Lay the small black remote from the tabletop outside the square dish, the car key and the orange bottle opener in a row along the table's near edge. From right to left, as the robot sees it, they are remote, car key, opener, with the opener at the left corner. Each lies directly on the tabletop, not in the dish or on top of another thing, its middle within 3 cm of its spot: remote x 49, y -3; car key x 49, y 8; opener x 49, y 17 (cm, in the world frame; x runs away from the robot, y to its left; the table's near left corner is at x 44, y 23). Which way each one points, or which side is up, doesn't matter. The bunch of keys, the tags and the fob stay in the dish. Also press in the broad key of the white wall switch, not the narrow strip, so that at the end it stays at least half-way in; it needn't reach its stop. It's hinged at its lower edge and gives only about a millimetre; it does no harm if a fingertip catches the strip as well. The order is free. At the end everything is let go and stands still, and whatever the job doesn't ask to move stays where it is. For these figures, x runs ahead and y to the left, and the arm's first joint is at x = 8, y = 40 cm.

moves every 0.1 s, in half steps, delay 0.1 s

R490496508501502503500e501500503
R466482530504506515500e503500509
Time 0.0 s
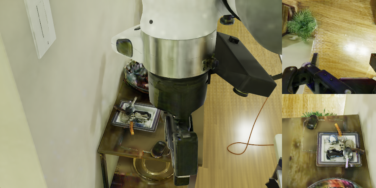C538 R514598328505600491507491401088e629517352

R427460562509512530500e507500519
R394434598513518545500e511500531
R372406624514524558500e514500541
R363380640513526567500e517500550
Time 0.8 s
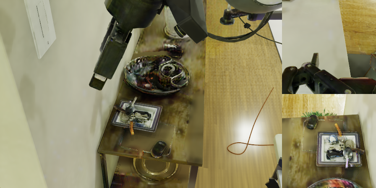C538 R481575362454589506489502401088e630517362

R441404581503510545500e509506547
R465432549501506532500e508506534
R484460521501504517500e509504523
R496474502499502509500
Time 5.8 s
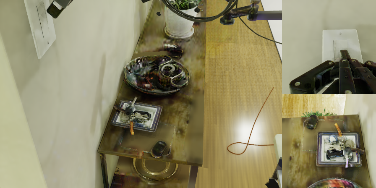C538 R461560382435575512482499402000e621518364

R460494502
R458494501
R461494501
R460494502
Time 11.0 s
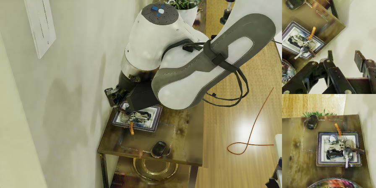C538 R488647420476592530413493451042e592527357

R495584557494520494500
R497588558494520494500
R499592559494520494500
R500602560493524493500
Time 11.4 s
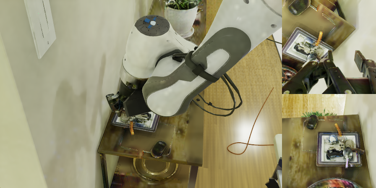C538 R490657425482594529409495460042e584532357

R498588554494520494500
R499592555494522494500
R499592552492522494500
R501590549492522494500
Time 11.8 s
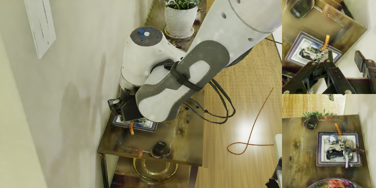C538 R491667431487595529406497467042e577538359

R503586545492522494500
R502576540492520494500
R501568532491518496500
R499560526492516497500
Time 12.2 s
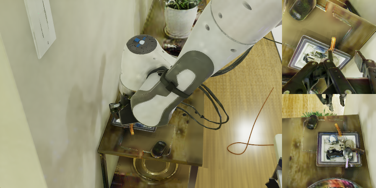C538 R492675436491595529403498474042e572544361

R501556524492514497500
R502552523492512497500
R503552521492512497500
R503550521492512497500
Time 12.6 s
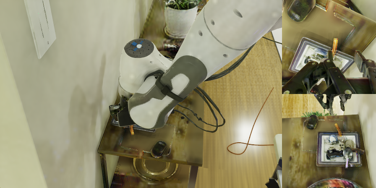C538 R493678437492595529403499477042e569547362

R503552521491512496500
R502548518492512497500
R502544516491510499500
R503538514491510499500
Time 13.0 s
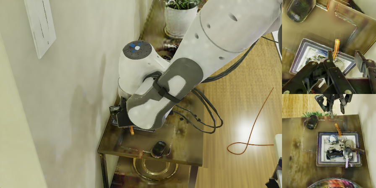C538 R493681439494596529402500479042e568548363

R502536511491508499500
R502534511493508500500
R502534511494508498500
R502530511494506498500
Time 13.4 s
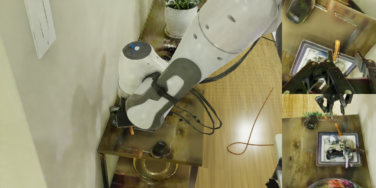C538 R493682439494596527402499482042e567549364

R501522510
R498512506
hold
R499494497
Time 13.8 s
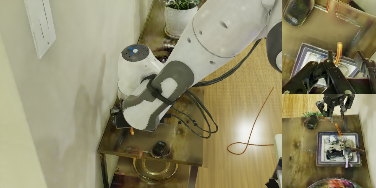C538 R493686441496597526401500484042e565552365

R501492496
R502494497
R503494495
R505494496
R505494496
R505494496
R505494496
R505496496
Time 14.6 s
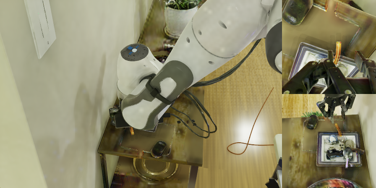C538 R492686441495597526401500483042e565553365

R505498496
R507500497
R507500497
R504500498
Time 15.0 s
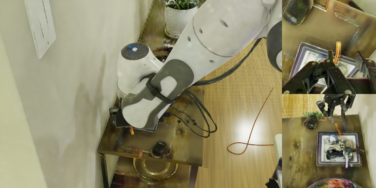C538 R493685441495597525401500484042e566552365

hold
hold
hold
hold
hold
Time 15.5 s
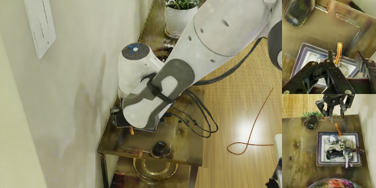C538 R493685440496597525401500484042e566552365

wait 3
R499512504502502501500
R501526506502506501500
R500536507502508501500
R499542509502510501500
R493540510502510501500
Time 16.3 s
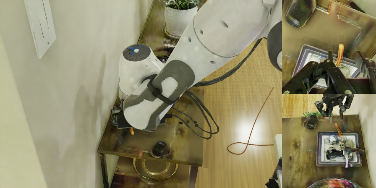C538 R494687440496597525401500485042e566552365

R491538511502508501500
R488536511502506501500
R485532512
R481534514
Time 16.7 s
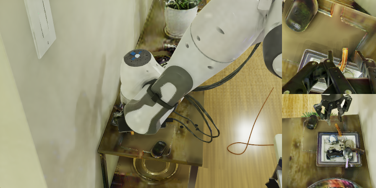C538 R496690440497597525401500486042e564554365

R480534516
R480534516
R480530516
R480526516
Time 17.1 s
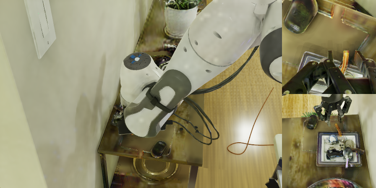C538 R496692440497597526401501486042e563555365

R481522514
R481518514
R482518512
R482518512
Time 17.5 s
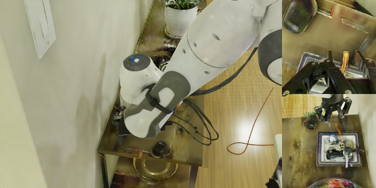C538 R495693441497597526401501486042e563556366

R485518512
R491514511
R494508506
hold
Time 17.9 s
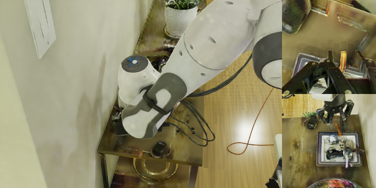C538 R493695442497597526401500488042e562559367

R499496497
R501494496
R502494497
R504494498
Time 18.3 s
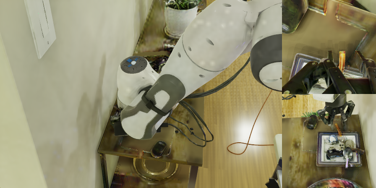C538 R493696443496596526401499488042e561560367

R505496496
R505496496
R505496496
R505496496
R505496496
R505496496
R505496496
R505496496
R505498496
R504498498
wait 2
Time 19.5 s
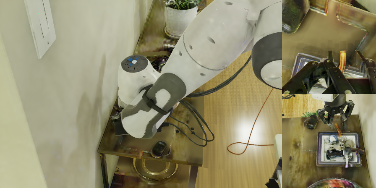C538 R493695442496597526401499489042e562559367

hold
hold
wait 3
R501500503500500500460
R499500502500500500460
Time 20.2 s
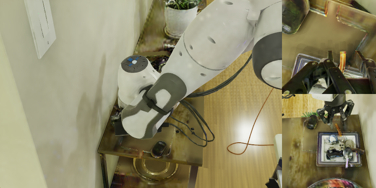C538 R493695442496597526401499489042e562559367

R501500503500500500460
R501500503500500500476
R499500502500500500491
R499500502500500500491
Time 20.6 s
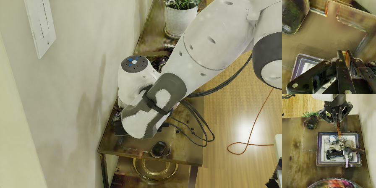C538 R493695442496597526401499489009e562559367

R499500502500500500491
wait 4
R501494496
R501486488
R502476482
R505470474
R511452466
R518436459
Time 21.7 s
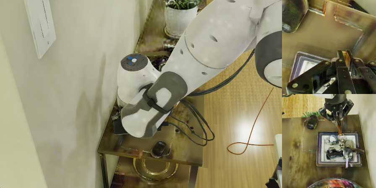C538 R492693441496596526401499488009e563557366

R547444455502506497491
R573456452507512497491
R582474456507514497491
R590488459511516498491
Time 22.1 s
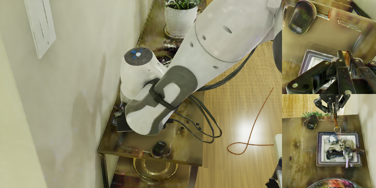C538 R497685436497596527400499490009e566550360

R595494462513516499491
R592496467513516499491
R593496466513516499491
R593494466513516499491
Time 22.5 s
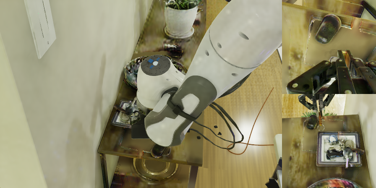C538 R510685431500595532400501499009e569546352

R587494467513514502491
R588492465513514502491
R589494463513514502491
R584492465512514501491
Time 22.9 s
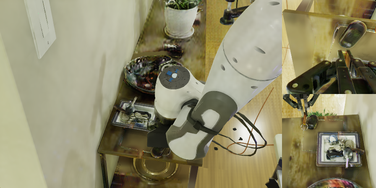C538 R524686428504593538400501507009e572544344

R577504465511514502491
R567514468511514502491
R546514478508510503491
R524526489507506504491
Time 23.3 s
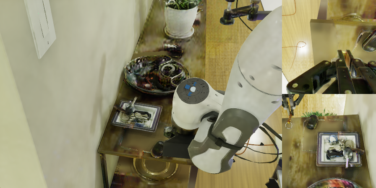C538 R536687422508591541401502514009e574543338

R504534501507502504491
R495538504505502503491
R491544506
R489542509
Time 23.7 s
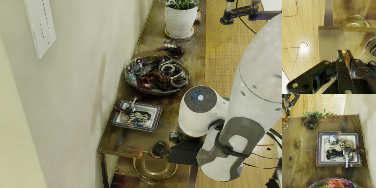C538 R540690420507591542401501515009e573544337

R482540512
R479536513
R478532512
R479530510
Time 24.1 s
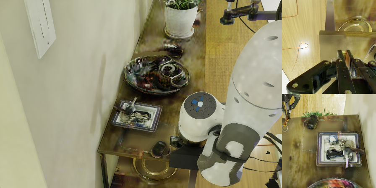C538 R540694421508590542401501515009e570547338

R477530509
R477530509
R480526508
R482522509
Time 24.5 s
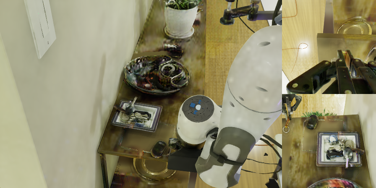C538 R539696421508590542401501515009e569549339

R483518508
R484516506
R484514506
R484514506
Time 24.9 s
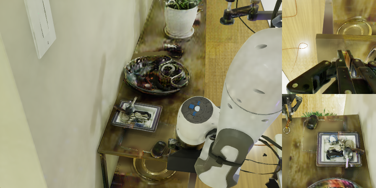C538 R539697421508590543401501515009e568550339

R487514506
R491510506
R495506504
hold
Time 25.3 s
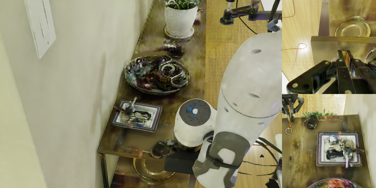C538 R537699422507590543401500516009e567552339

hold
R502496497
R502496497
R502496497
R502496497
R502496497
R502496497
R502496497
R502496497
R502496497
R502496497
R502496497
R502496497
R502496497
R504498498
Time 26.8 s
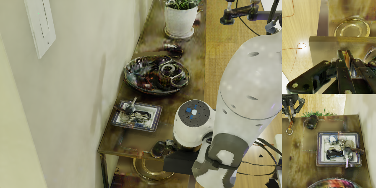C538 R537699422507590544401500516009e566553339

hold
hold
hold
hold
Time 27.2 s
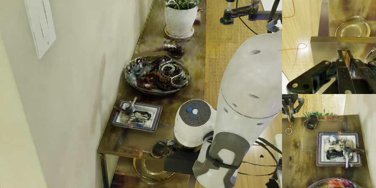C538 R537699422507590543401500517009e566552339

hold
R499500502500498500515
R499500502500498500515
R499500502500498500515
R499500502500500500505
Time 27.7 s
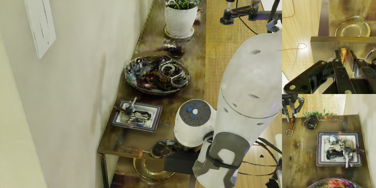C538 R537699422507590543401500517022e566552339

hold
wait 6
R498470499
R499442497
R477420499496506499500
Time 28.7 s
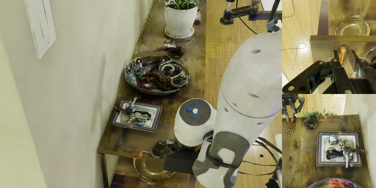C538 R537698423507590544401499517024e567551339

R457414496490514501500
R436442498484520502536
R425470508483522503536
R426494518488522504535
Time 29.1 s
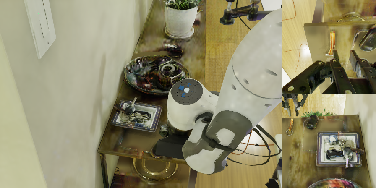C538 R532687423508592539403499523032e572545339

R434508523491522503522
R447516518494520501510
R455520513496516499500
R461522512498514499500
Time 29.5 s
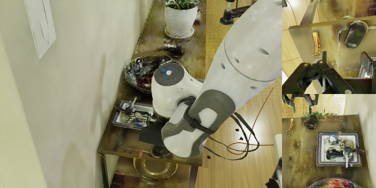C538 R524685426509594532405499531060e572544344

R463524512498514499500
R467526514499512497500
R469524513499512497500
R469524513501512498500
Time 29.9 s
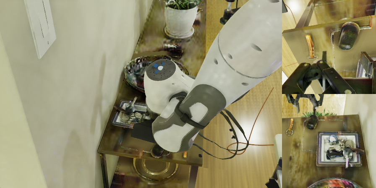C538 R520686427510595529406499535060e571545346

R469524513501512498500
R474524509501510498500
R480522508502508497500
R486522507502506497500
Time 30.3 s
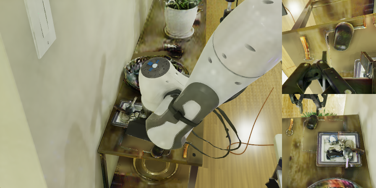C538 R517686428510595528407499538060e569546347

R488520504502506497500
R491520503502504497500
R491520503
R489518505
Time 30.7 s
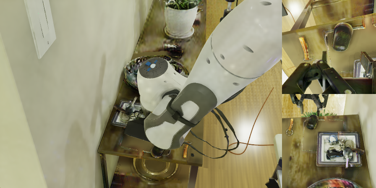C538 R517687428511595528408499539060e569547347

R492514504
R495508504
hold
hold
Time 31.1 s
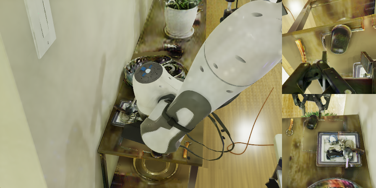C538 R516689428513595529408500540060e567550346

R501494498
R502494497
R502494497
R502494497
R502494497
R502494497
R502494497
R502494497
R504496498
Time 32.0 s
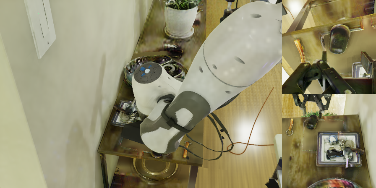C538 R515689429512595529408500540060e566551346

R506498499
R506500499
R506500499
R506500499
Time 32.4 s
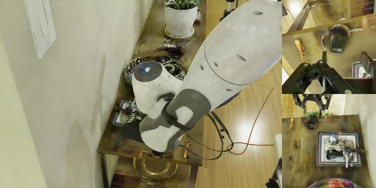C538 R515689428512595529409500540060e567550347

hold
hold
hold
hold
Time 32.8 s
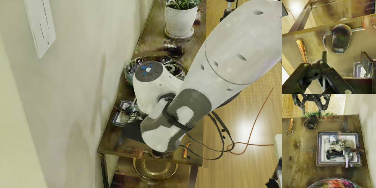C538 R516689428513595528409500540060e567550347

hold
R500512500502502501500
R500524500
R500534500502504501500
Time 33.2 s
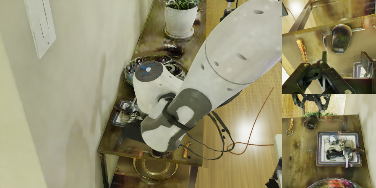C538 R516689428513595528408500540060e567550347

R498544503
R497548508502506501500
R497550512503508502500
R493542514504506501500
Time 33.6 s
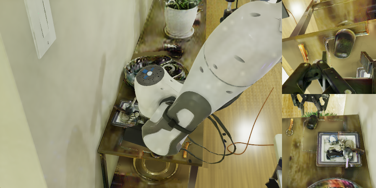C538 R517692427513595527409501541060e566551347

R490540515504506501500
R487538513504504501500
R484536513503504502500
R484538513503504502500
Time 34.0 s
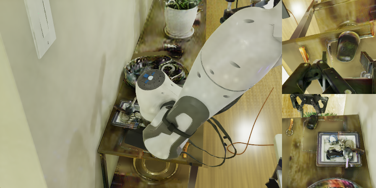C538 R518695427513595527409501541060e565552348

R484538513503504502500
R486536514503504502500
R486532514503504502500
R486528514
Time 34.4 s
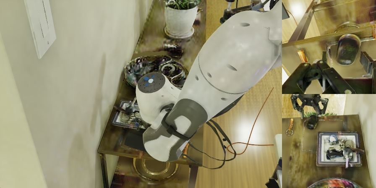C538 R518697427513595527409501541060e564554348

R484524513
R484522513
R485522512
R488522511
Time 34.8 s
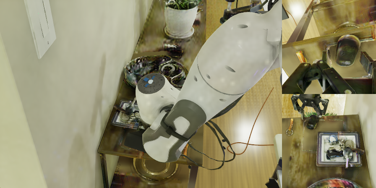C538 R517698427513595527409500542060e563555349

R492518509
R496510507
hold
R498496499
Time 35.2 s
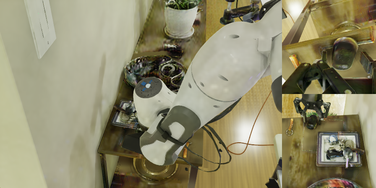C538 R516701429513595528409500542060e561558349

R501492496
R502492497
R503492495
R503492495
R503494495
R503494495
R505494496
R505494496
